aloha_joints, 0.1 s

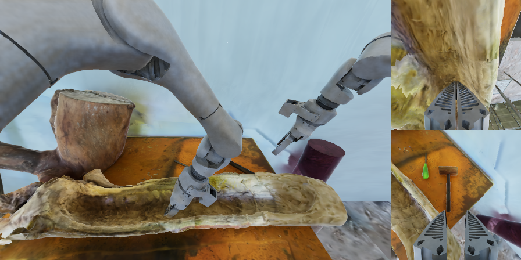R joints 83 -69 -156 -110 69 -53 31, 380 -343 206, 30 17 -94, 74 -66 12, 60. L joints -49 -14 135 -103 -100 65 -17, 190 122 40, -1 47 -88, -99 13 8, 0. Base. Camera -117 24 581, 87 -1 -50, -1 -100 1
[-0.850, -0.243, 2.350, -1.802, -1.753, 1.135, -0.303, 0.00, 1.455, -1.199, -2.727, -1.927, 1.213, -0.926, 0.545, 0.50, 0.000, 0.000, 0.000]

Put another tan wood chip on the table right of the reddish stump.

[-0.854, -0.245, 2.349, -1.801, -1.755, 1.139, -0.308, 0.00, 1.455, -1.199, -2.727, -1.927, 1.213, -0.926, 0.545, 0.50, 0.000, 0.000, 0.001]
